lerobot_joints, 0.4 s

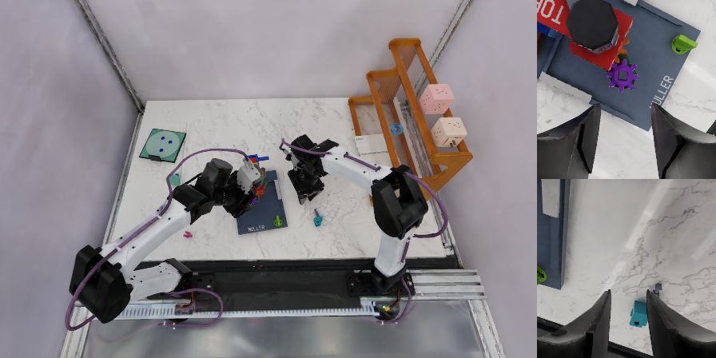R joints 34 107 78 -52 -5 10, 272 -89 58, 8 18 -98, 43 -89 -13, 30. L joints -35 66 47 -29 14 15, 228 107 133, 40 -57 -72, -82 -58 0, 44. Camera -167 28 953, 50 0 -87, -1 -100 -1
{"right_j1.pos": 33.8, "right_j2.pos": 107.3, "right_j3.pos": 78.3, "right_j4.pos": -52.0, "right_j5.pos": -4.9, "right_j6.pos": 9.6, "right_grip.pos": 35, "left_j1.pos": -35.0, "left_j2.pos": 65.7, "left_j3.pos": 46.9, "left_j4.pos": -28.8, "left_j5.pos": 13.5, "left_j6.pos": 15.0, "left_grip.pos": 51}

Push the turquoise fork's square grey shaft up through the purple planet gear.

{"right_j1.pos": 31.6, "right_j2.pos": 113.6, "right_j3.pos": 84.5, "right_j4.pos": -66.4, "right_j5.pos": -2.2, "right_j6.pos": 15.8, "right_grip.pos": 34, "left_j1.pos": -35.0, "left_j2.pos": 65.7, "left_j3.pos": 46.9, "left_j4.pos": -28.8, "left_j5.pos": 13.5, "left_j6.pos": 15.0, "left_grip.pos": 52}
